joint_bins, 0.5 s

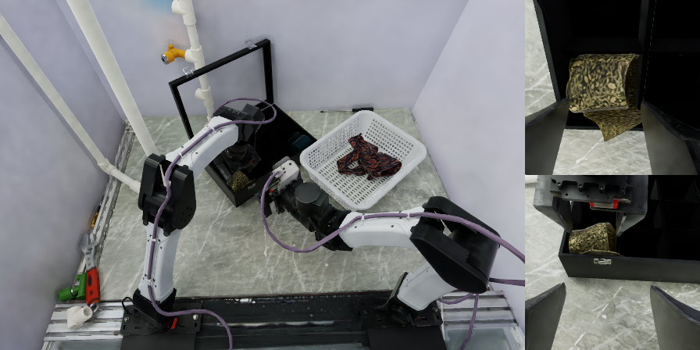R joints 52 91 37 41 15 0, 307 18 145, 78 59 -20, 61 -79 5, 81. L joints -29 124 111 -70 -18 -64, 392 111 98, 25 21 -94, 58 -81 -3, 70. Camera -141 32 851, 57 0 -82, -2 -100 -2

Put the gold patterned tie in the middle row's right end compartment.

133 147 133 151 134 126 236 128 128 127 129 128 128 199
